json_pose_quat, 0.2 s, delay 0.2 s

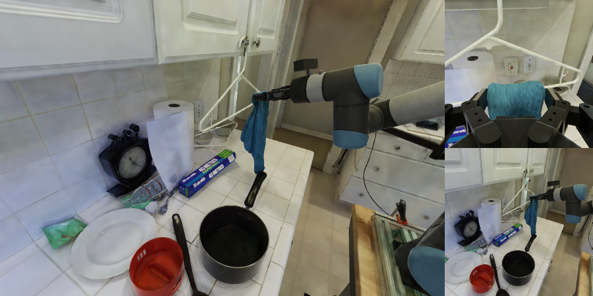R 564 -107 364, 90 -27 -35, -29 -96 -1, 76. Camera 387 527 530, 39 -77 -51, -87 -48 7
{"arm": {"position": [0.564, -0.107, 0.364], "rotation": [0.082, 0.811, -0.123, 0.565], "gripper": 0.076}}

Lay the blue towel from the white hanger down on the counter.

{"arm": {"position": [0.544, -0.123, 0.354], "rotation": [0.117, 0.820, -0.188, 0.528], "gripper": 0.036}}
